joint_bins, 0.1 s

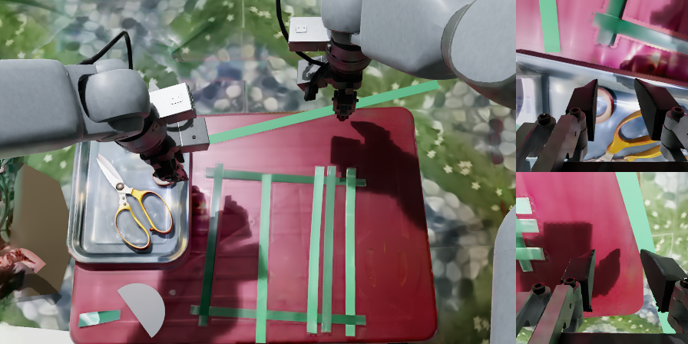R joints 34 80 -123 57 68 -24 -44, 575 -181 64, -1 -7 -100, 99 -12 -1, 40. L joints -34 -62 105 -90 -71 31 18, 464 100 67, 4 -20 -98, -98 -21 0, 34. Camera 96 -20 1033, 35 -1 -94, -2 -100 0

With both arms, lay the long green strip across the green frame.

127 129 126 122 123 133 123 105 126 121 134 133 121 123 129 89
